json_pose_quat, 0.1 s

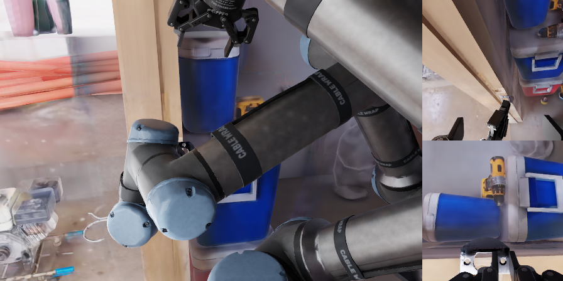R 385 197 78, 79 -60 -14, -14 4 -99, 16. L 297 182 349, 62 4 -78, -27 -93 -26, 88. Camera -346 474 455, 84 -40 -38, -44 -90 -2
{"right": {"position": [0.385, 0.197, 0.078], "rotation": [0.277, -0.354, 0.666, -0.595], "gripper": 0.016}, "left": {"position": [0.297, 0.182, 0.349], "rotation": [0.079, -0.928, 0.174, -0.319], "gripper": 0.088}}

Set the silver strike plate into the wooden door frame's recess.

{"right": {"position": [0.389, 0.229, 0.078], "rotation": [0.319, -0.335, 0.633, -0.621], "gripper": 0.000}}
